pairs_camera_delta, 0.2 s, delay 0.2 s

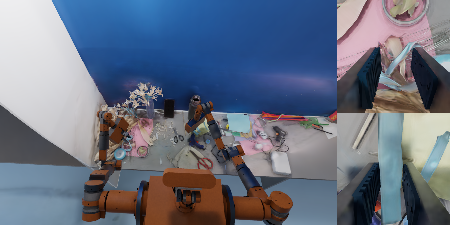R 185 127 1363, -2 52 85, 76 -54 35, 20. L -290 187 1283, 40 61 68, -34 79 -51, 29. Camera 1273, -1 -55 -84

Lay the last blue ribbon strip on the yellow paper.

R: position x=+78 y=-19 z=+42 rotation rx=+0.2 ry=+8.7 rz=+13.3 grip=-20 | L: position x=+2 y=-1 z=-1 rotation rx=-0.2 ry=-0.2 rz=-0.1 grip=-1
